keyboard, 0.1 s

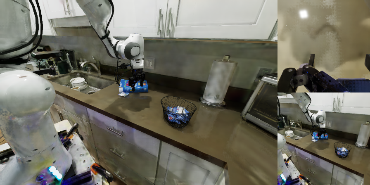R -4 336 732, 3 100 5, 63 -6 78, 87. Camera 448, 1 45 89, 100 -1 0

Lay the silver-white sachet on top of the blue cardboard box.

> a11 f3 w8
